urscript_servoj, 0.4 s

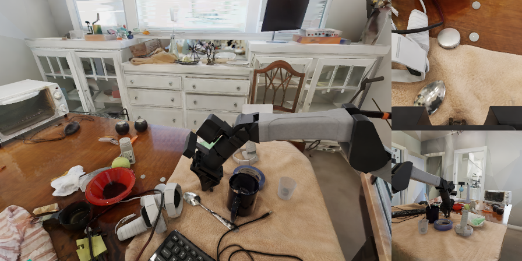R joints 13 153 141 -45 -7 -11, 583 149 18, 49 24 -83, 44 -90 0, 22. Camera 380 542 489, 45 -73 -51, -85 -52 0
servoj([0.2283, 2.6638, 2.4532, -0.7896, -0.1272, -0.1929])
rq_move(180)

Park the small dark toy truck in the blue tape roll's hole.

servoj([0.2285, 2.6713, 2.4749, -0.8009, -0.1270, -0.1882])
rq_move(255)
